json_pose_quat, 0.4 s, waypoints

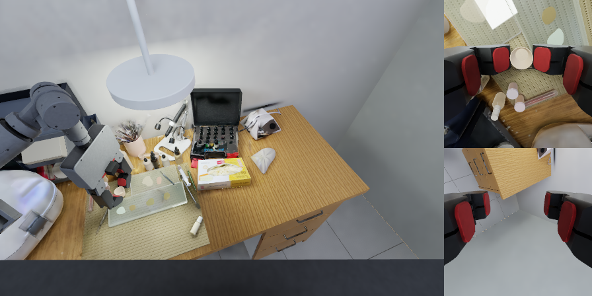R 342 -504 479, 59 0 -81, 81 2 59, 106. L 536 392 22, -1 -1 -100, -98 21 0, 8. Base. Head 0 50. Camera 136 2 758, 65 0 -76, 0 -100 0
{"right": {"position": [0.342, -0.504, 0.479], "rotation": [0.224, 0.664, 0.680, 0.217], "gripper": 0.106}, "left": {"position": [0.536, 0.392, 0.022], "rotation": [0.005, 0.627, -0.779, 0.001], "gripper": 0.008}, "base": [0.000, 0.000, 0.000], "head": [0.000, 0.867]}

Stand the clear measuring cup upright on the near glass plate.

{"right": {"rotation": [0.223, 0.664, 0.680, 0.216]}, "left": {"position": [0.535, 0.389, 0.062], "rotation": [0.004, 0.630, -0.777, 0.002], "gripper": 0.007}, "head": [0.000, 0.865]}
